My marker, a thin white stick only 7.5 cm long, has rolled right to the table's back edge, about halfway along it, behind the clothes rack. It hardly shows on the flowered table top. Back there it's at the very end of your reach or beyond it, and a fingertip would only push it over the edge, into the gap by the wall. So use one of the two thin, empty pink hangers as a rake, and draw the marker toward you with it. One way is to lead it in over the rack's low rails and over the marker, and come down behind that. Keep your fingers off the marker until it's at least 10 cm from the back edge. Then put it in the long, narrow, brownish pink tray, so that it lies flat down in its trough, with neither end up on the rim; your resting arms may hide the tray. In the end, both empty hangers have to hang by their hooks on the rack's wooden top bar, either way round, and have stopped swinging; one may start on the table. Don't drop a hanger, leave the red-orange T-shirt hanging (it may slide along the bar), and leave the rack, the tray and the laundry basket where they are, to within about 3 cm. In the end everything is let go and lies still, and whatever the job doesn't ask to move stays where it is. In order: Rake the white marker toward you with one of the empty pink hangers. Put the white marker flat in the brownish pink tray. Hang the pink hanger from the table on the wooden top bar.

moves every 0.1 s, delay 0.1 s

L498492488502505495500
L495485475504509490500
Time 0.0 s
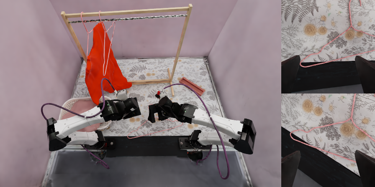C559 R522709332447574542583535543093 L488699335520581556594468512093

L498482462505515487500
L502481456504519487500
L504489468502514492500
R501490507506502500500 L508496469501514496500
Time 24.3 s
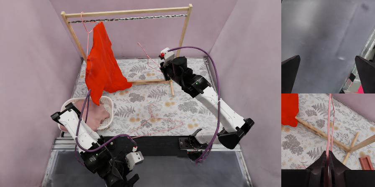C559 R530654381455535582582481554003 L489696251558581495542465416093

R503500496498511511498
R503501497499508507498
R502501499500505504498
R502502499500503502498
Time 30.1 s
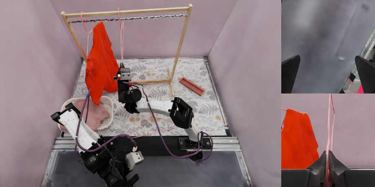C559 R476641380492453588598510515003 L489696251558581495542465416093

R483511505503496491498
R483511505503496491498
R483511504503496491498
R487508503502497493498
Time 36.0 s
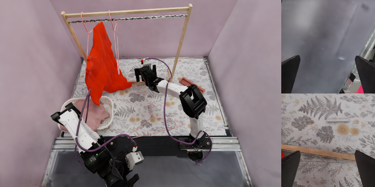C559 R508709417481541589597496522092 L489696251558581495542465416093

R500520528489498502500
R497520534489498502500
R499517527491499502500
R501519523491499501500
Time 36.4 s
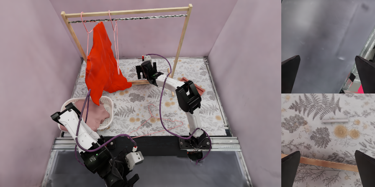C559 R510717426482551584597497523092 L489696251558581495542465416093

R499517518492498501500
R496511521493498502500
R498510520494499502500
R500509517495499501500
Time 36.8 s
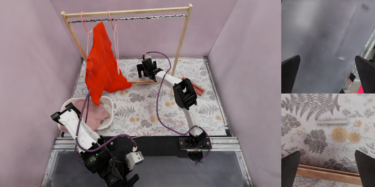C559 R511723432482559579597498524092 L489696251558581495542465416093

R499505511497499501500
R497503509498499501500
R496501509499499502500
R496499512499499502500
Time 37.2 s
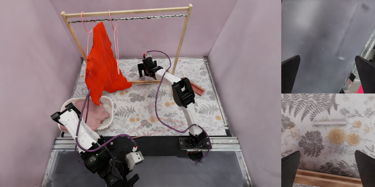C559 R512726434482563575597499524092 L489696251558581495542465416093

R498501513
R499501513499500501500
R499502511
R497499509
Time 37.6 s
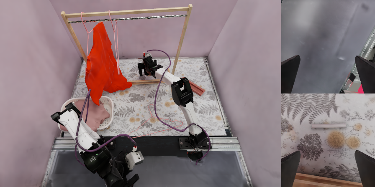C559 R513728437482565574597499524092 L489696251558581495542465416093

R497498506
R497495506
R496494507
R496494507
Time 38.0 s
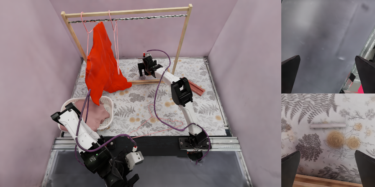C559 R513729437483566573597499524092 L489696251558581495542465416093

R496493507
R497494506
R498496505
R499498503
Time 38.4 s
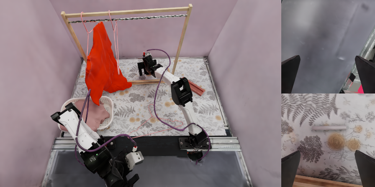C559 R512728438482565573597500524092 L489696251558581495542465416093

R499499503
R498499502
R498498502
R499499501
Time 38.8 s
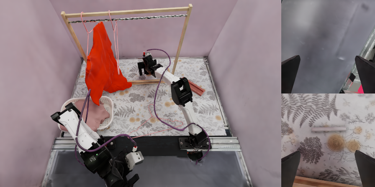C559 R512728438482565574597500524092 L489696251558581495542465416093

hold
hold
hold
hold
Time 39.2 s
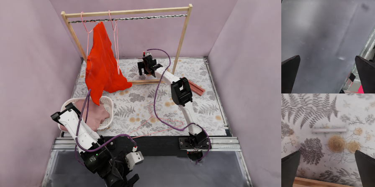C559 R512728439481564574597500524092 L489696251558581495542465416093

hold
R499506507
R499512516
R498518525
R501525526
R504522516496500498500
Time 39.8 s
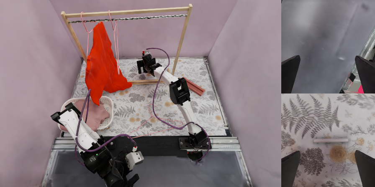C559 R510729445480562576597501524092 L489696251558581495542465416093

R504522509495500498500
R503519505495500498500
R501514504497499499500
R502517501497499498500
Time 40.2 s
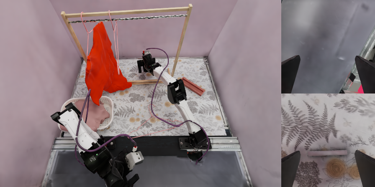C559 R510735451480562576597501524092 L489696251558581495542465416093

R504519497496500498500
R503516498497500498500
R502515498
R502514499
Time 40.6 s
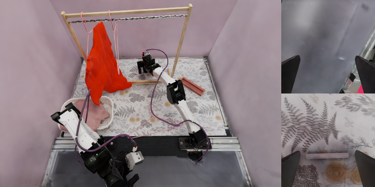C559 R510739451481564575597501524092 L489696251558581495542465416093

R502512500
R501509501
R501509500
R502510500
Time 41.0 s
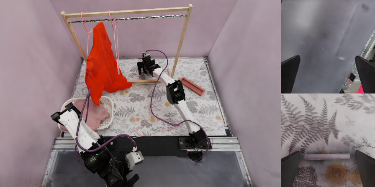C559 R510741451481564574597500524092 L489696251558581495542465416093

R502509499
R502510499
R502510499
R503511498
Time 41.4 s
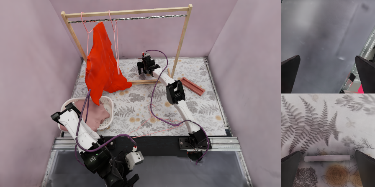C559 R510741451481563575597501525092 L489696251558581495542465416093

R503511497
R503510497
R503510497
R503510497
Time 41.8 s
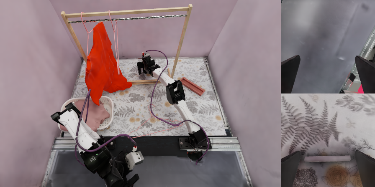C559 R510741452480563575597501525092 L489696251558581495542465416093

R503510497
R503510496497500499500
R503510496497500499500
R503509496497501499500
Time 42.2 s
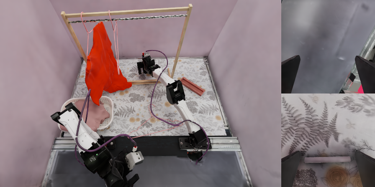C559 R510741452480562576597501525092 L489696251558581495542465416093

R503509495497501499500
R503509495496501499500
R503509495496501499500
R503509494496501499500
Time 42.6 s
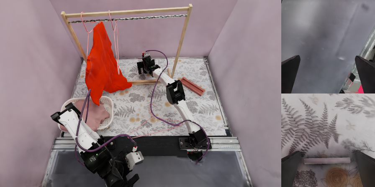C559 R510741452480562576597500525092 L489696251558581495542465416093

R503509494496501499500
R503509495496501499460
R503508495496500499460
R502508495497500499460
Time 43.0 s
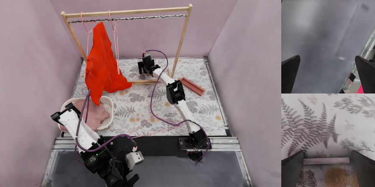C559 R510741453481562576597500524078 L489696251558581495542465416093

R500507495497500499460
R501507495497500499460
R500507495497500499460
R501495493
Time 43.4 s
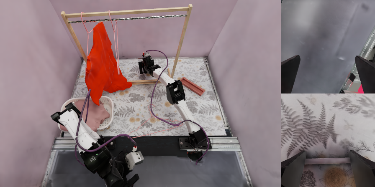C559 R510741453481562576597500524074 L489696251558581495542465416093

R500483490
R500468486
R500452483
R500438480
R499423480
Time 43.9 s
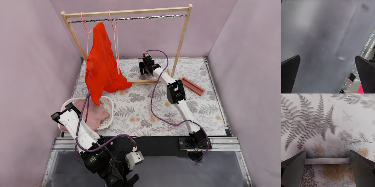C559 R512741448483568571597500523074 L489696251558581495542465416093

R497424490507499503490
R491424501512499505490
R485427511516499507490
R489431505515500507490
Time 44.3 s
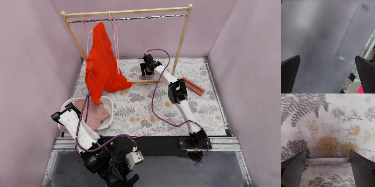C559 R516738441487576564597497522074 L489696251558581495542465416093

R493429497515502508490
R492427499516502508490
R485419512520501510490
R478419525524500511490
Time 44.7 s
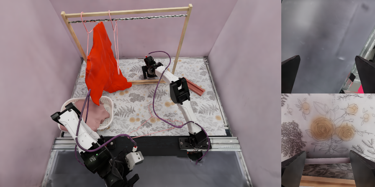C559 R520739434491580559598496521074 L489696251558581495542465416093

R479428524522500509490
R480434522521499508490
R481434521520499508490
R489431508518502508490
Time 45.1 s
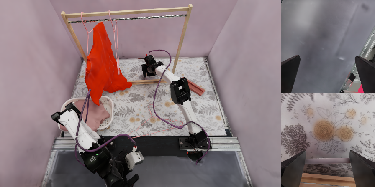C559 R519735435489578562598498520074 L489696251558581495542465416093

R501434494515504507490
R505448493512505506490
R511463487508506505490
R513478484506507505490
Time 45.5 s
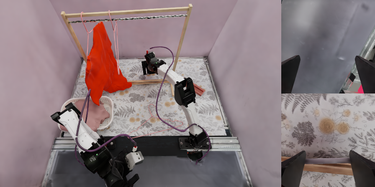C559 R519720431487571569598500518074 L489696251558581495542465416093

R519490472502508503490
R513488481503507503490
R511478484505507505490
R512476482505507505490
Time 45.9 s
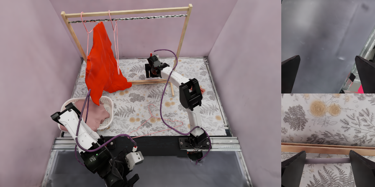C559 R524719421492574567599500512074 L489696251558581495542465416093

R519481472503508504490
R514483480503507504490
R513483480503507504490
R515486477502508503490
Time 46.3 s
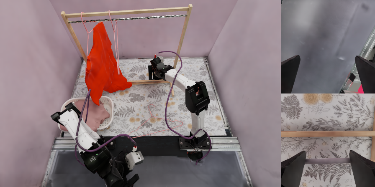C559 R529715413494573568600502506074 L489696251558581495542465416093

R520491468500509502490
R516491476501507502490
R516488476501507502490
R519491474500508502490
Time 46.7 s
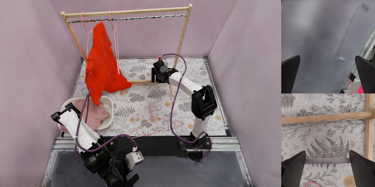C559 R534712403497574567600504500074 L489696251558581495542465416093

R524494466498509501490
R518495474499507501490
R520494476499508501490
R524496476498509501490
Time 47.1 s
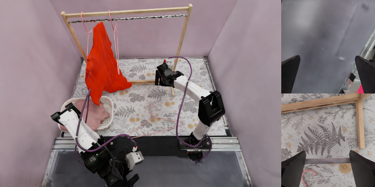C559 R540709394500575566600506494074 L489696251558581495542465416093

R531500469496511500490
R525499478497509500490
R530499483496512501490
R537502487495514501490
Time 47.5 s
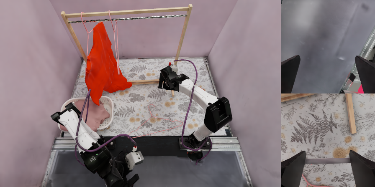C559 R546707385503577563599507487074 L489696251558581495542465416093

R547506485493516500490
R552507488492517501490
R550506492492517502490
R547509496491516503490
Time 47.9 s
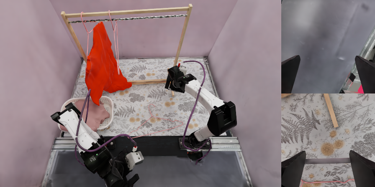C559 R559706381512580558596506471074 L489696251558581495542465416093

R545513500490516503490
R543514504490515504490
R537514507491513504490
R534516516492512504490
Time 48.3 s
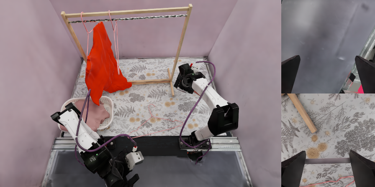C559 R574708380521585549589504454074 L489696251558581495542465416093

R531516523493511504490
R523512522495508504490
R523513527495507504490
R522515530495507504490
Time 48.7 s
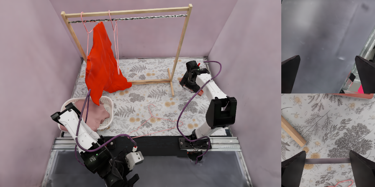C559 R584712384525588540582502443074 L489696251558581495542465416093

R520514530496506503490
R522519532496506503490
R521520532496506503490
R521518537496506503490
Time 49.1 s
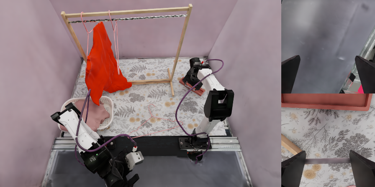C559 R590715392527590534577501436074 L489696251558581495542465416093

R516515528497504503490
R514515522497504503490
R511513517497503503490
R511512521498503503490
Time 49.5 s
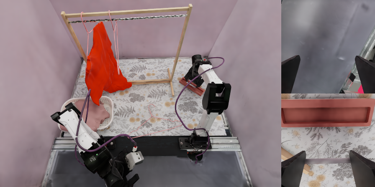C559 R595718400528591531574500433074 L489696251558581495542465416093

R511514520498503503490
R510515515497503503490
R509513513497503502490
R506510510498502502490
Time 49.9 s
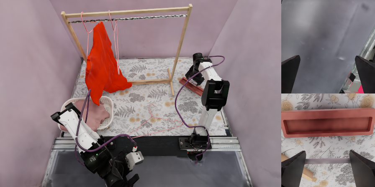C559 R597720404528592529572500431074 L489696251558581495542465416093

R506510509498502502490
R507510509498503502490
R508511511498503502490
R509512512498503502490
